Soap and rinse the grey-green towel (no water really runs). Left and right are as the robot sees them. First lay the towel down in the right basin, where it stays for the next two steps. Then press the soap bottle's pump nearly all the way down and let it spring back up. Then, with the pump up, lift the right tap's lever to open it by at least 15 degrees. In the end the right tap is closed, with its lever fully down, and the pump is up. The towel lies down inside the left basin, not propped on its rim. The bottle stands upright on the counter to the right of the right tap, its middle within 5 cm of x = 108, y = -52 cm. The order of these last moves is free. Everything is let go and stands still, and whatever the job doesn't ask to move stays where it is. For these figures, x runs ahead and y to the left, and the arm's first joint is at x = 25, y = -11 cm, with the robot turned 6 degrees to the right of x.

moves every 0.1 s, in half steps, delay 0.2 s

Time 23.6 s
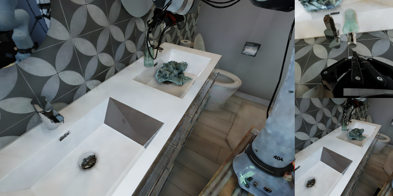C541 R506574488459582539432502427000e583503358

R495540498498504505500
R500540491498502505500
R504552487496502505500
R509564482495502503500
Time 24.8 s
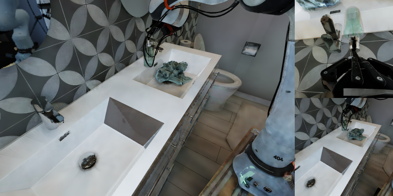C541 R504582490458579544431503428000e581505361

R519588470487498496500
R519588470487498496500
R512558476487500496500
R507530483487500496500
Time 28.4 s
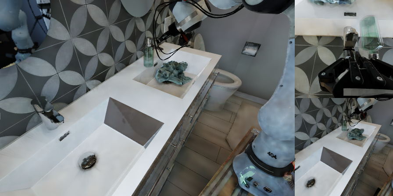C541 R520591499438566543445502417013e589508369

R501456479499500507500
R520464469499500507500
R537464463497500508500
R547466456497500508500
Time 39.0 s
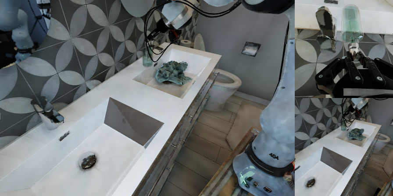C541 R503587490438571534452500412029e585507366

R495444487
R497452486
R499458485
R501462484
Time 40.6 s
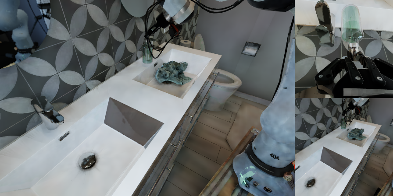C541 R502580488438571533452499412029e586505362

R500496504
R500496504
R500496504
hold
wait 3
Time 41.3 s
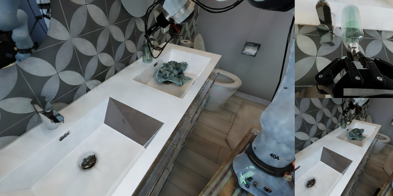C541 R502579488438571534452500412029e586505362

R522500482
R544500464500504500490
R558502455
R577500445498506501490
R589498441499506503490
R584498444499506503490
R591498454499508503490
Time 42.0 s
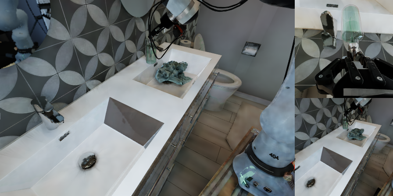C541 R509580485440571536450501413029e589502358

R593498462499510503490
R593498471501510502490
R596498485502512504490
R597498496502512504490
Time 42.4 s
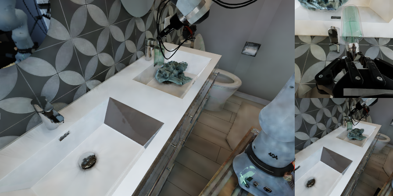C541 R522579480441572538446501416029e593497351

R589498504500512504490
R583498522500512504490
R574496539500512504490
R565496548500510504490
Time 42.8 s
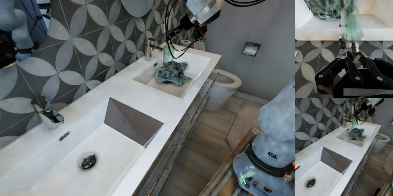C541 R535580480444572542441501419029e596495347

R549496565500508504490
R536496583500508504490
R526500595498506505490
R513504605498506505490
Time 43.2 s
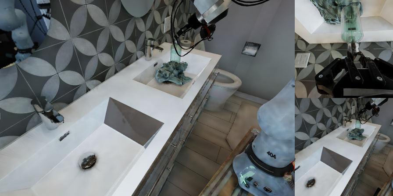C541 R548579486448571547435502424029e598495349

R509510614496508505490
R504510613496508505490
R484512614496508505490
R469512615496510505490
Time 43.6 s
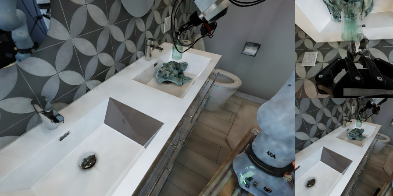C541 R552578498450571550432503427029e597499356

R462512605496508505490
R445512598496508505490
R433514593497508504490
R432514582497508504490
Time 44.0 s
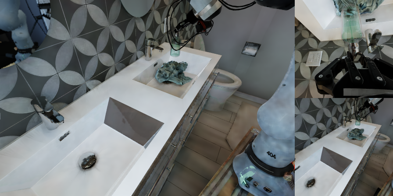C541 R550578511452571552428502430029e595505366

R427516580497508504490
R426516583499510503490
R433516579498508501490
R433518579498508501490
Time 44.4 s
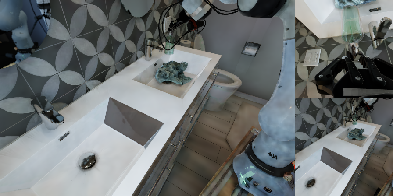C541 R541579520453571553426501433029e590512373

R437520575498508501490
R443520569498508501490
R450522561498506501490
R467520546
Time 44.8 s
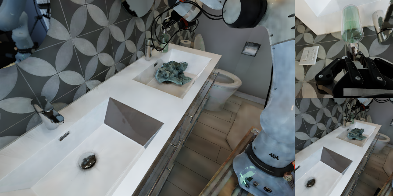C541 R531579528455570555423501436029e585521379

R477526539
R486532530
R489534526
R491534522
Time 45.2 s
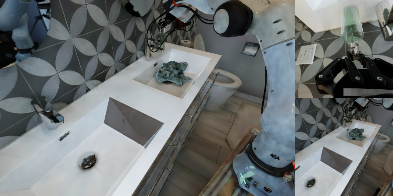C541 R526580533456570556422501437029e582528383

R493536517
R494536514
R497536511
R497536511
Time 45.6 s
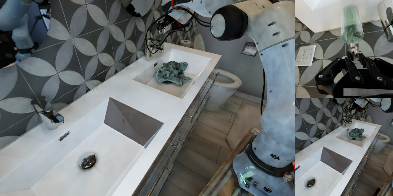C541 R525583535456570556422501437029e581531385

R498530510
R498524510
R498518510498502501540
R498516510498502501540
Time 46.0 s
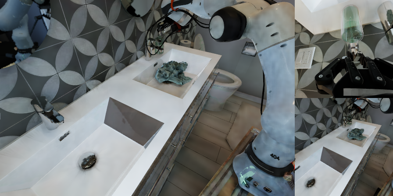C541 R525585535456571556422501437029e581532386

R498516510498502501540
R499522507496502502538
R502534504496502500529
R503534501496502500521
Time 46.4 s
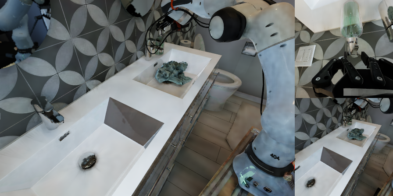C541 R524583536456569557422501437050e581533386

R503524501497500499512
R503508501
R503496501
R502492499
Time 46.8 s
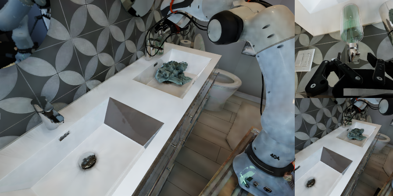C541 R524588536456571556422500438075e580535387

R503494496
R502498495
R502500495
R499500494
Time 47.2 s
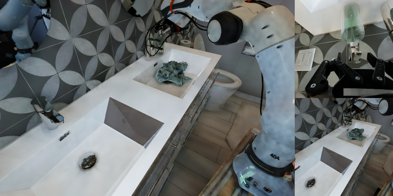C541 R525587537456570556421500438075e580535387

R499500494
R499500494
R499500494
R499500494
R499500494
R499500494
R500500496
R500500496
R500500496
R500500496
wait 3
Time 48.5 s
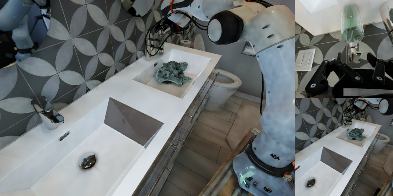C541 R525587537456570556422500438075e580535387

hold
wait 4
R513472486
R524446472
R542428451496506502500
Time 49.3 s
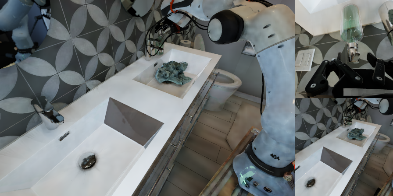C541 R525587536456571555422500438075e581533386

R557420435493510504500
R570442422486518507500
R579468413479524511500
R576492416477526512500
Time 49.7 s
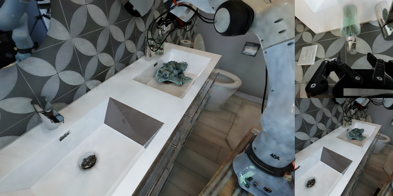C541 R528578531456570556421499439075e583525382

R576504416475530513507
R574508417474532515507
R566506426476532515505
R566504426476534515500
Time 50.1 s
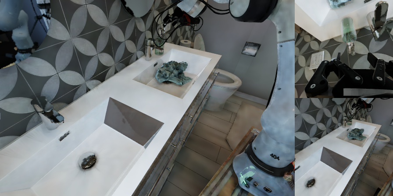C541 R537575522458574554416492446077e586514373

R567504425475536517500
R557504435479530515500
R560512438477532516505
R563518439473536518505
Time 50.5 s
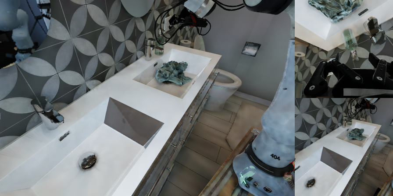C541 R547576512462577550410482460082e590506365

R547514456478530514505
R549522459478532514500
R549530464476536515500
R554546466472540516500
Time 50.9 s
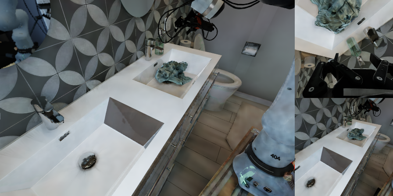C541 R556580502463581546407471476087e593501359

R556556469469544518500
R554564479470544520500
R549570486470544520500
R533548499479534515500
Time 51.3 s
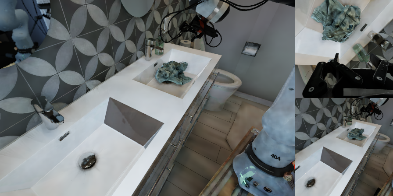C541 R564589495465585540407463497087e594500357

R532552510479534515500
R531560518479536515500
R527552522482532514500
R531560525482532514500
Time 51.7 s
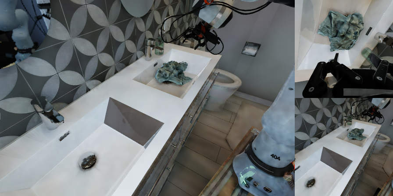C541 R569598490465587535411458516087e595500358

R529560526482532514500
R529556526482532514500
R524540528488526511500
R520532530489522510500
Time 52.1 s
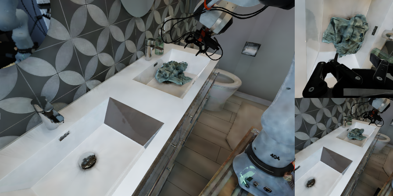C541 R573607489465588531416456531087e595502361

R516526532491520509500
R515524533491520509500
R514522536490520507500
R512520537492518506500
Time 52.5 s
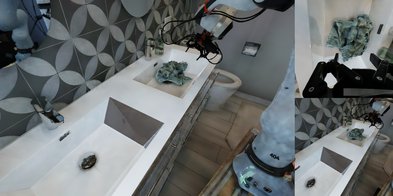C541 R575612488464589528419455539087e594504363

R510516537494516505500
R511516539495516507500
R511516539495516507500
R512512541496514506500
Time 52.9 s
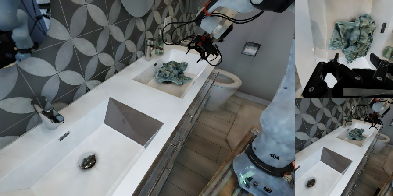C541 R577616487464590526423456546087e594505365

R510506542498512505500
R506502542500510504500
R503498541500510504500
R503498541499510503500
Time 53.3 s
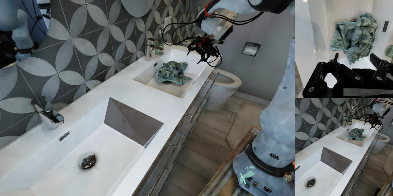C541 R578618487464590525425456549087e594505366

R503498541499508503500
R504498538501506502500
R501496533
R498492523
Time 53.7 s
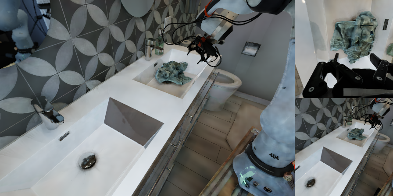C541 R578619488463590525426456551087e594506367

R497492513
R497492504
R499494498
R500496496
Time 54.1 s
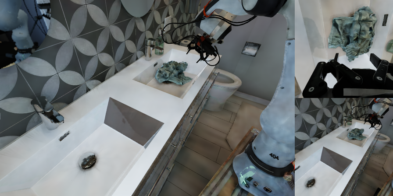C541 R578619492463589526427455552087e593508370

R501498493
R501498493
R499498494
R499498494
R499498494
R499498494
R499498494
R499498494
R497520513496498509500
R496542531493494517500
R500552543492492520500
R501570567493490522500
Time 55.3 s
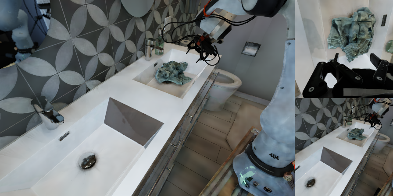C541 R577619492462589525428454552087e594509371

R495584579493490522500
R489580580495490521500
R477586574497492517500
R466590569498492514500
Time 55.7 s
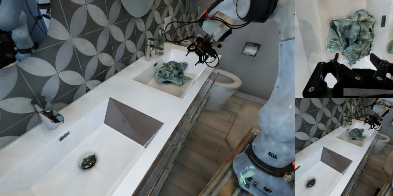C541 R577626496452586519432450553087e595516378

R467574558501494511500
R458576550501496506500
R454578546503496505500
R462564540
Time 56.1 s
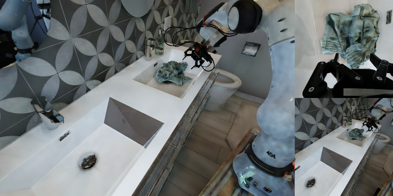C541 R574636501447583515433448553087e596526386

R469558536
R478552536
R480548535505502502500
R480548535507502501500
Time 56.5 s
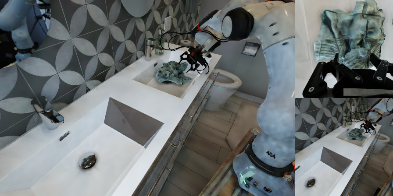C541 R568645503445583513433447552087e595533390

R485540532506504499500
R490532530504502500500
R495522525504502500460
R499516525505504502460
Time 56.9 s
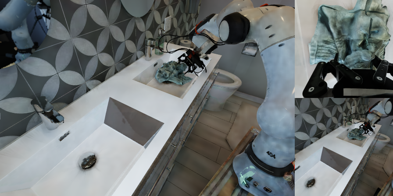C541 R565649505445583513433447551087e594537392

R500514522505504502460
R500518518503504501460
R500524513503502501460
R501530506500502500460
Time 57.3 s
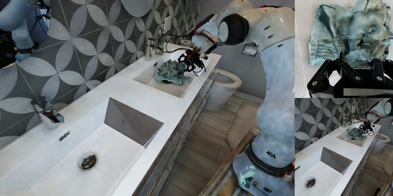C541 R564648507445582515433446551063e594538392

R501534502500502500460
R505538497499502498460
R505538497499502498460
R505538497499502498460
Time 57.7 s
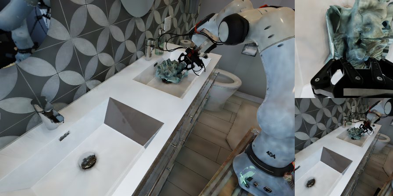C541 R564647508444582516434445550050e594538392

R505538497
R505538497
R505538497
R505538497
R515514494
R522492491
R528460479
R533430467
R533402454
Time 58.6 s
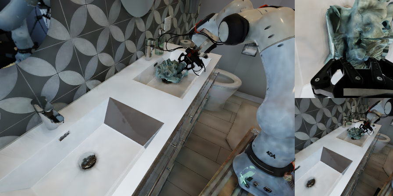C541 R564646508444582516434445551050e594537392

R528380441
R524368429
R522368419495496498490
R523372414492498497490
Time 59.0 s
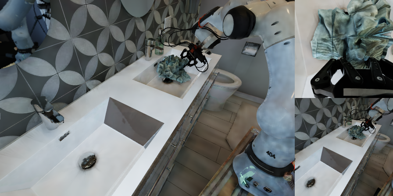C541 R567636508444581519435443550050e596530388

R523376414492498497490
R518412426494498496490
R514446439494498496490
R509476453493500495490
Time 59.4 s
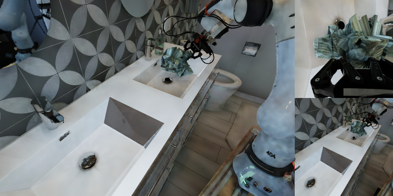C541 R569618502444581518435443550050e597518381

R509494461493500495490
R509498469493500495490
R510494475495498496490
R510490479
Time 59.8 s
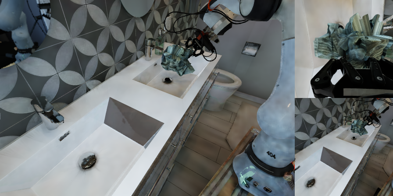C541 R569614498444581518435444550050e598514376

R506486486
R502490490
R500494496
hold
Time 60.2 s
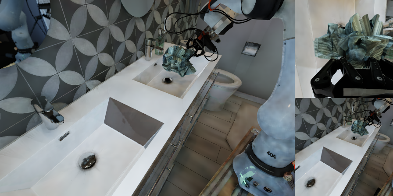C541 R571614495445582516433445551050e598512375

R499504503
R499506503
R500504504
R500504504
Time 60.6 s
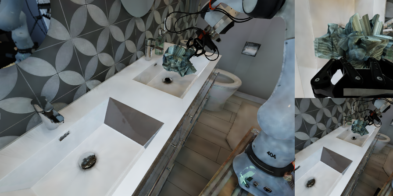C541 R571613494445582516433446551050e598512374

R501504506
R500504504
R500504504
R501504506
R501504506
R501502506
R499502507
R499500507
R499500507
R499498507
R500498504
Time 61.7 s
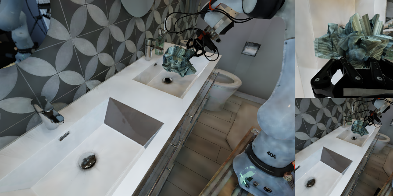C541 R571614494445582516433446551050e598512374

hold
hold
hold
hold
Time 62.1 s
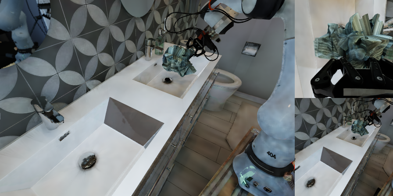C541 R571613495445582516433446551049e598512374

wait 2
R490486476
R480470452
R470456428
R472456427
R471448414
R474446405
R474446396
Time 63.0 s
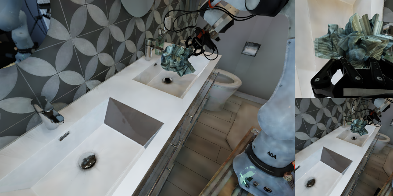C541 R567610491444582515433445550049e597509372

R479456410498506496490
R477454406499506498490
R478454404
R475452398
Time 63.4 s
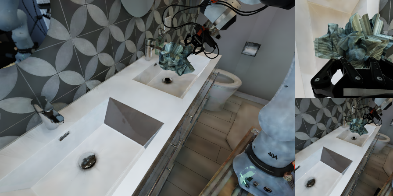C541 R563603481444581515433445550049e598502361

R482460413
R478456408
R476454405
R470452398
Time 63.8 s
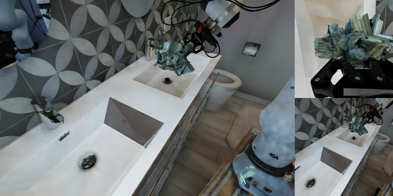C541 R559597471444581515433445550049e599497352

R476460413
R472462411501502497490
R471464407
R467464400
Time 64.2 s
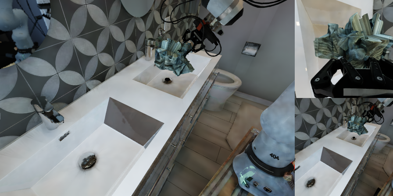C541 R555591462444581514433445550049e601493342

R472470415
R469474413503500496490
R466476407
R461478401502498495490
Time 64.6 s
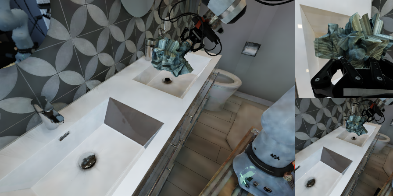C541 R549586452444582513433446550049e604490333

R469484417
R466486416504498495490
R463492414504498495490
R455494408503498496490
